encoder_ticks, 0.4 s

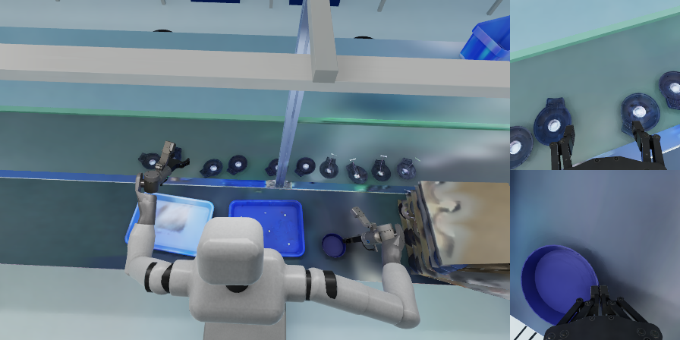R joints -31 68 7 -81 32 40 57, 254 -466 45, 10 39 -91, 38 -87 -33, 3. L joints -14 35 0 -95 -24 52 -19, 571 339 209, 79 -20 -58, -25 -97 -2, 72. Camera -86 -47 1395, 46 2 -89, 5 -100 1
1699,2817,2127,1129,2413,2499,2696,3,1893,2451,2048,970,1776,2638,1828,72

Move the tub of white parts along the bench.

2177,2727,1849,1350,2297,2608,2756,0,1893,2451,2048,970,1776,2638,1828,72
